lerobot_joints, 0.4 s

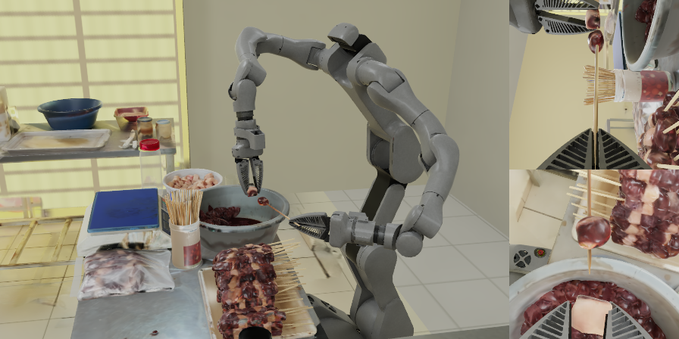R joints 57 -1 -109 -85 73 -57 36, 426 149 234, -3 18 -98, 99 14 0, 33. L joints 82 50 -27 -67 90 -65 63, 384 404 225, 77 -64 -1, -1 1 -100, 2. Camera 968 1692 905, -32 -88 -34, -94 34 0
{"right_j1.pos": 57.0, "right_j2.pos": -1.1, "right_j3.pos": -109.5, "right_j4.pos": -84.9, "right_j5.pos": 72.8, "right_j6.pos": -56.6, "right_j7.pos": 35.7, "right_grip.pos": 27, "left_j1.pos": 82.0, "left_j2.pos": 49.6, "left_j3.pos": -27.5, "left_j4.pos": -67.1, "left_j5.pos": 89.9, "left_j6.pos": -65.2, "left_j7.pos": 63.4, "left_grip.pos": 2}

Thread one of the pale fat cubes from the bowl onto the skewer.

{"right_j1.pos": 56.9, "right_j2.pos": -0.3, "right_j3.pos": -109.5, "right_j4.pos": -84.4, "right_j5.pos": 72.2, "right_j6.pos": -55.9, "right_j7.pos": 36.0, "right_grip.pos": 25, "left_j1.pos": 82.0, "left_j2.pos": 49.6, "left_j3.pos": -27.5, "left_j4.pos": -67.1, "left_j5.pos": 89.9, "left_j6.pos": -65.2, "left_j7.pos": 63.4, "left_grip.pos": 0}
